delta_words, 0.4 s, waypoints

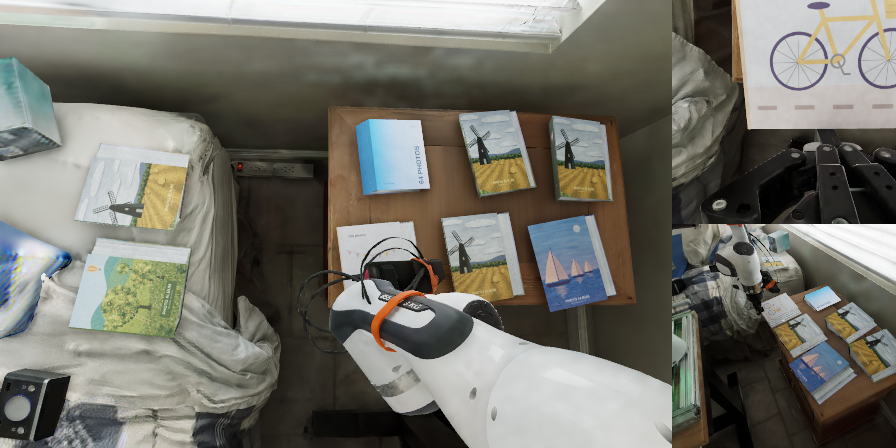R 150 879 -47, -22 97 -2, 97 23 8, 0. Camera 876, 8 98 16, 100 -8 0

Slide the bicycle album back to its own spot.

R left 3 down 6 away 12 cw 1
